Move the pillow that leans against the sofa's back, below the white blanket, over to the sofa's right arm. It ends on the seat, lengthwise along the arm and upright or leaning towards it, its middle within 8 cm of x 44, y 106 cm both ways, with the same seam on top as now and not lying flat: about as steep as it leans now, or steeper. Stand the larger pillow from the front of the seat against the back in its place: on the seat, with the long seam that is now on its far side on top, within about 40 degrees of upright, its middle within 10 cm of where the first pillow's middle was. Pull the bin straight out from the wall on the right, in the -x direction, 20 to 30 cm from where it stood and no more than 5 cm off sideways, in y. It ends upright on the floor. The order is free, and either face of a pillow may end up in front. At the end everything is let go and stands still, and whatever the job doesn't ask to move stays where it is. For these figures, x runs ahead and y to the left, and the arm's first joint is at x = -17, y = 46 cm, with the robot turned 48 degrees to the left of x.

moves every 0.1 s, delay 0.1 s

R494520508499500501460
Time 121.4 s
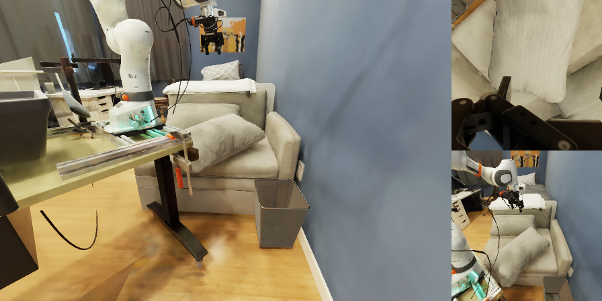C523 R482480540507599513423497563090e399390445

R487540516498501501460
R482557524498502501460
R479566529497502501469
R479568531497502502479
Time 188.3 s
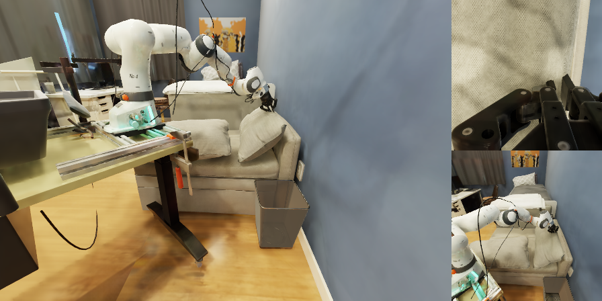C523 R588570581551585514586450495013e464480509

R496525502
R496524501
R496522501
R496518502
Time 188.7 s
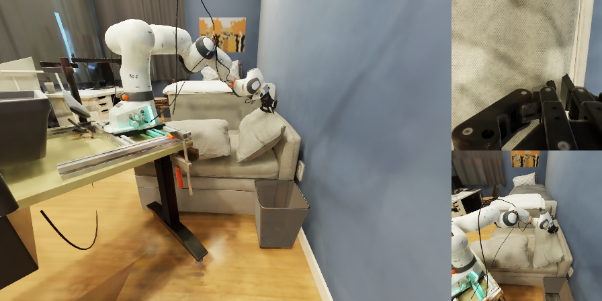C523 R588571581550585514586450494012e464481508

R496512504
R498506504
R498503503
R498503502
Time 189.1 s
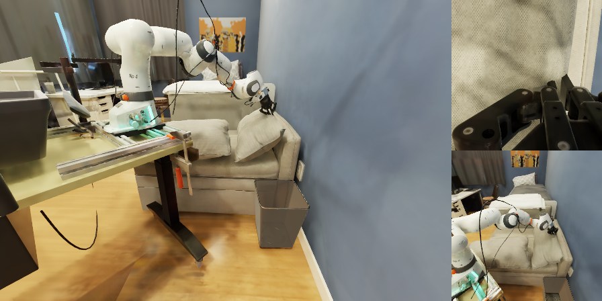C523 R587575581551585513586450494011e464485507

R498503502
R498503502
R498503502
R498503501
R498503501
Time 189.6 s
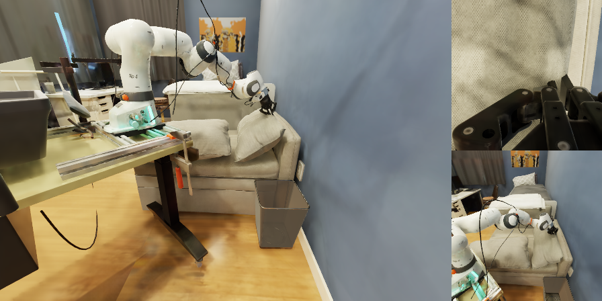C523 R587575581551585514586450494011e464486507

R498503501
R498503501
R498503501
R498503501500500501530
R498503501500500501530
R498503500500500501529
R501501496500500500519
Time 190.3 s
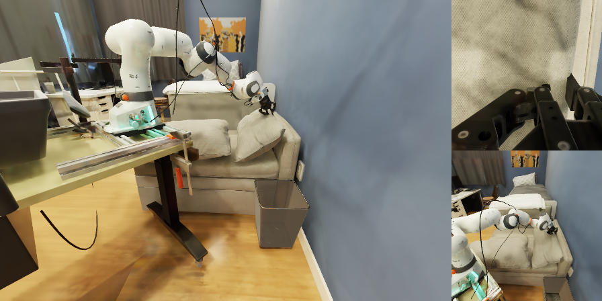C523 R586576583550585514586450495026e464487507

R503497494500501500510
R504496494
R504497494
R503497494
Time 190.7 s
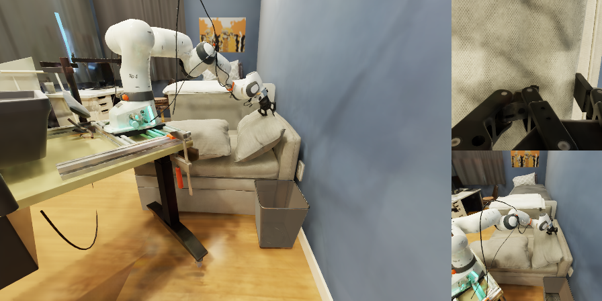C523 R586577583550585515586450495040e464487507

R502497495
R501497497
R500497499
R499497500
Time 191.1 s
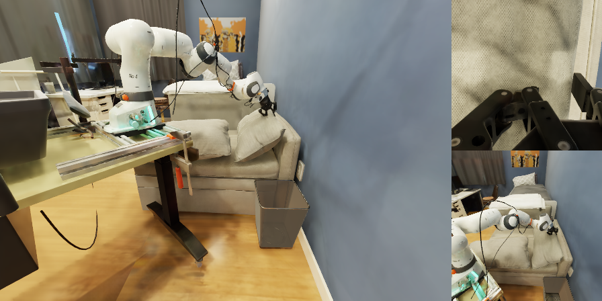C523 R587577581550585514586450494040e464487506

R498498501
R498499501
R497500502
R498501501
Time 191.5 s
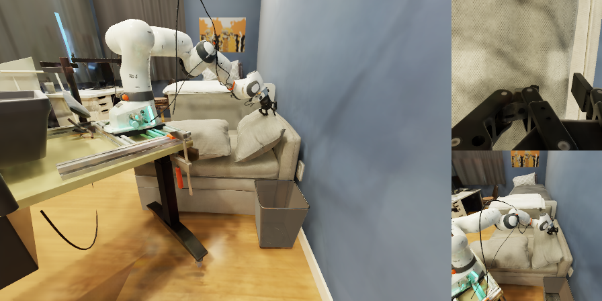C523 R587576581551585514586450494040e464486507

hold
hold
hold
hold
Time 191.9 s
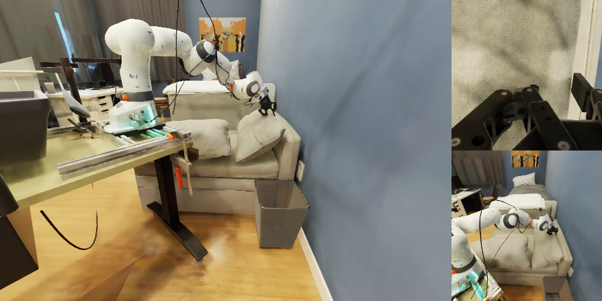C523 R587576581550585514586450494040e464485507

hold
R496494500
R492488499
R487483497
R483480496
R476473493
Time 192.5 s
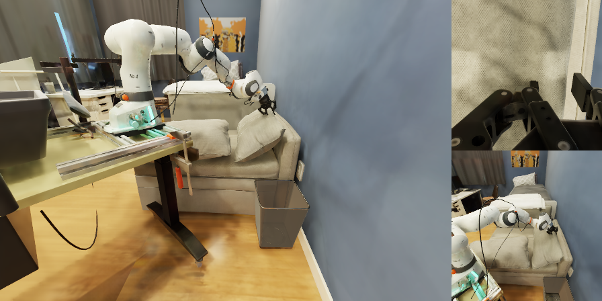C523 R586573582551584515586449495040e462480510

R471467490
R463463487498500503500
R457461485498498503500
R444462484498494505500
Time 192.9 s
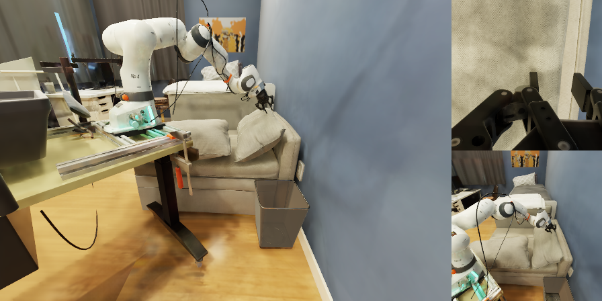C523 R580564582552584516586448496040e457465515

R434465483497489506500
R425468483496486507500
R420469482496484508500
R419473482496482507506
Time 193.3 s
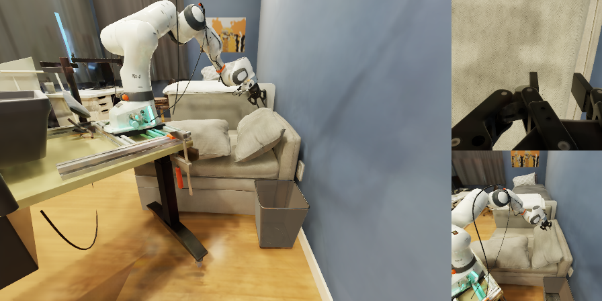C523 R562556581546587519587452507040e449445515

R420476482495482506506
R422482482494481505505
R424487482493481504500
R427493484492480503500
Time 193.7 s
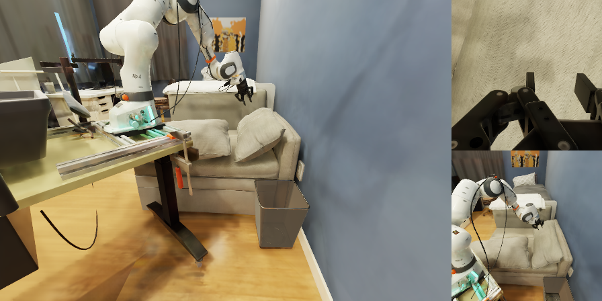C523 R537551580535590524587459527047e442427510

R429496485492480502500
R432498486492480502500
R434498487492480502500
R436498488492480502500
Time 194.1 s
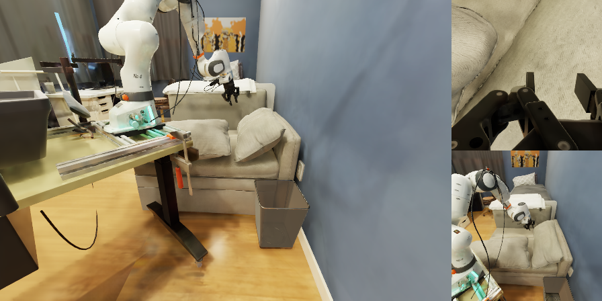C523 R512552579526594523580465549047e435417506

R437498490492480501500
R438498491493480501500
R438499492493480501500
R438499492493481502500
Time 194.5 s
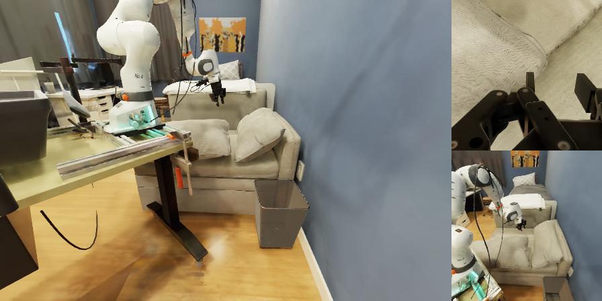C523 R488554578518596521566472569047e427411504

R440499493492481502500
R440499493492481502500
R440499494491481502500
R440500494491481502500
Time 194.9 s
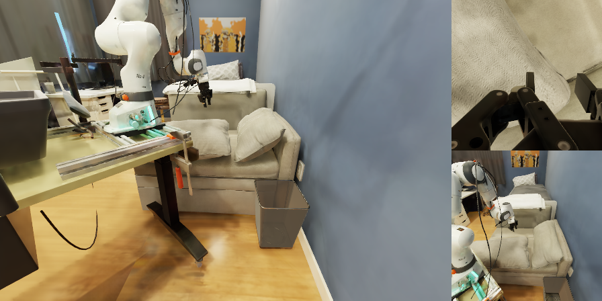C523 R464556577512598518549478584047e420408502

R440500495491481503500
R440500496491481503500
R441500497491481502500
R442500498491481502500
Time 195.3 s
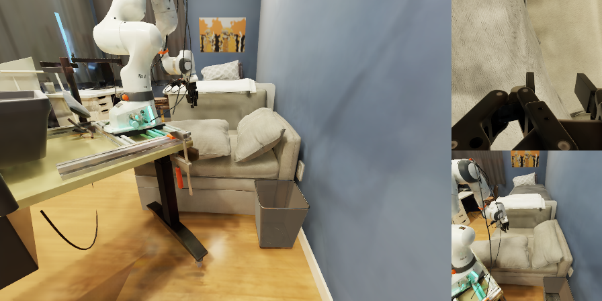C523 R443557576506599513531486594047e414406500

R442500499491481502500
R443501500491481502500
R444501501491481501500
R467500503493488500500
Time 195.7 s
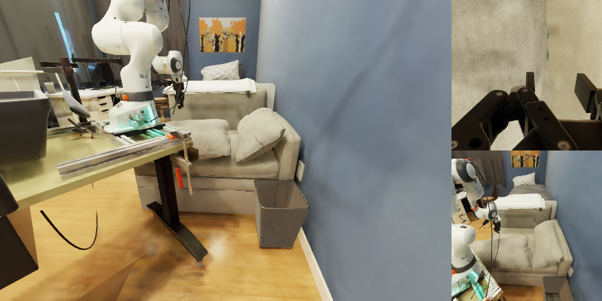C523 R417559574500600505506495600047e408405500

R490498507495495499500
R509497510497500499500
R518496511497502498500
R519497511498503498500
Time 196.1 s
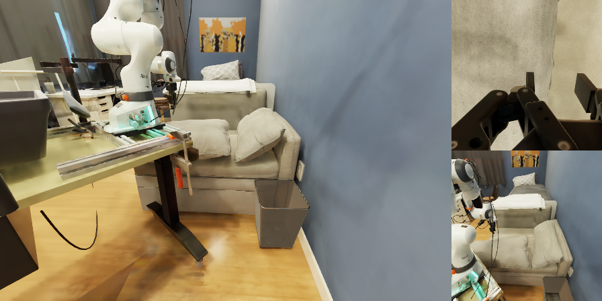C523 R407559573498600502496498600047e405405500

R519497510498503498500
R517498509498503499500
R511500506499503499500
R505502504
